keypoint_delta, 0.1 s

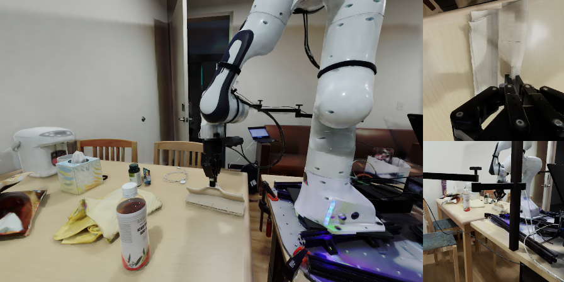R 10 297 566, 2 98 -20, -41 -17 -89, 9. Camera 390, 0 23 97, 100 -1 0

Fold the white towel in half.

R527535577453470407463458429
